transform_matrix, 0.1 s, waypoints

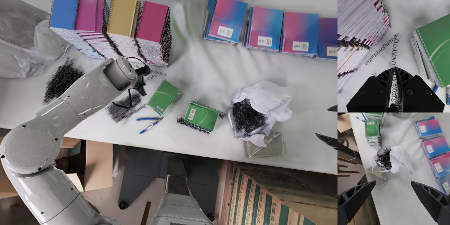R 397 -429 282, 11 33 -94, 94 -34 0, 90. L 487 231 61, 13 -15 -98, -77 -64 0, 11. Camera 333 83 931, 4 1 -100, 14 -99 -1
right matrix: 0.318 0.941 0.114 0.397 0.883 -0.338 0.326 -0.429 0.346 -0.004 -0.938 0.282; gripper: 0.090
left matrix: 0.626 -0.769 0.126 0.487 -0.754 -0.639 -0.153 0.231 0.198 0.001 -0.980 0.061; gripper: 0.011

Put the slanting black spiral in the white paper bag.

right matrix: 0.322 0.940 0.114 0.397 0.881 -0.342 0.326 -0.429 0.346 -0.004 -0.938 0.282
left matrix: 0.382 -0.901 0.205 0.480 -0.888 -0.419 -0.189 0.154 0.257 -0.109 -0.960 0.143; gripper: 0.000
